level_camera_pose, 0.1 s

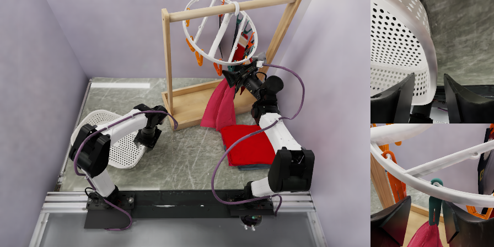R 192 577 616, -64 -21 74, 76 -1 65, 46. L -173 869 399, -17 98 7, 92 19 -35, 45. Camera 957, 2 85 52, 100 -2 0
R548644404436479574576499565046 L457717350483598507592519465045

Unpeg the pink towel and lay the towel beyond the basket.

R550644402437478574576498564046 L459707349484598508591518464046
